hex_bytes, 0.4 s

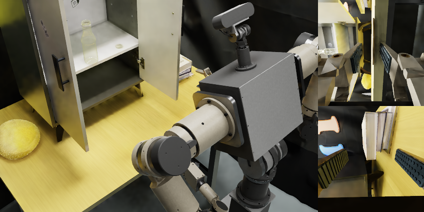R 186 1128 1535, -65 17 74, 11 99 -13, 76. L 69 1241 1136, -52 0 85, 1 100 1, 32. Base. Camera 1248, 0 65 76, 100 0 0

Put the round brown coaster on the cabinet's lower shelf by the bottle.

8008008008008008000007FE7F8805800800800AFA800800800
